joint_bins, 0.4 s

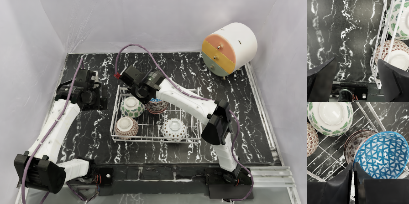R joints 57 118 121 -66 18 1, 295 56 200, 50 18 -84, 72 -64 29, 4. L joints -12 68 66 -60 -8 -13, 256 270 190, 51 4 -86, 7 -100 0, 71. Camera -194 8 960, 52 2 -85, 0 -100 -2

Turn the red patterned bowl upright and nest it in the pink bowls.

128 130 132 125 128 128 0 128 128 128 128 128 128 210
